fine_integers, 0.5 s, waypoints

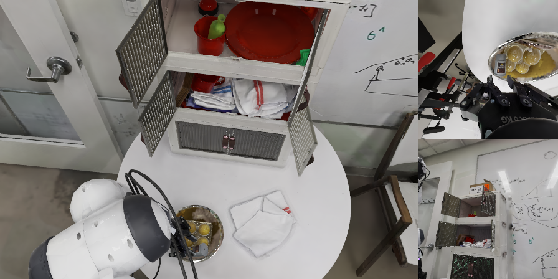R 383 117 124, -9 -61 -79, 98 9 -19, 45. Camera 120 6 1315, 49 10 -87, 21 -98 0
38288,11734,12385,17400,20374,-7874,4460

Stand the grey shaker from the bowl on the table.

38789,10953,8972,15396,19069,-9042,4542
